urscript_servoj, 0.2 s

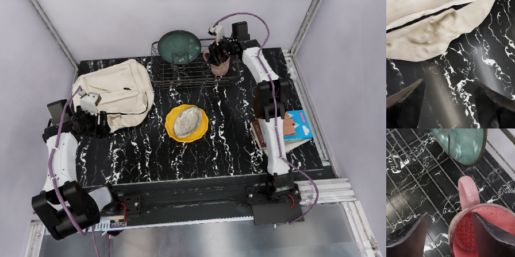R joints 8 145 136 -32 -37 -29, 616 -130 137, 53 68 -51, 80 -60 3, 54. L joints 19 64 48 -37 27 30, 278 341 144, 66 -26 -71, -35 -94 2, 59. Camera -188 -5 932, 48 -1 -88, -7 -100 -2
servoj([0.1347, 2.5231, 2.3753, -0.5523, -0.6436, -0.4981]) # right
rq_move(100) # right
servoj([0.3304, 1.1214, 0.8367, -0.6415, 0.4729, 0.5200]) # left
rq_move(84) # left

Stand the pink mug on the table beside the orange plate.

servoj([0.1291, 2.5403, 2.3815, -0.5718, -0.6617, -0.5072]) # right
rq_move(99) # right
servoj([0.3303, 1.1178, 0.8458, -0.6457, 0.4620, 0.5231]) # left
rq_move(83) # left
